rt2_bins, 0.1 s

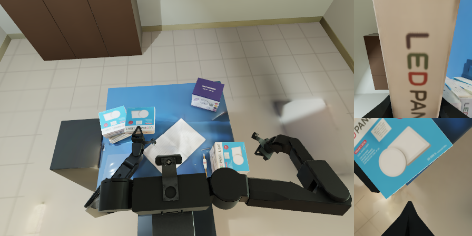R 218 -469 267, 6 34 -94, 71 -67 -20, 0. L 445 182 214, 100 -3 -1, -1 -1 -100, 37. Camera -139 -20 1330, 50 -3 -87, -7 -100 -1

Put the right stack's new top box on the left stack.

0 128 128 128 128 128 128 255 129 144 126 127 128 136 167
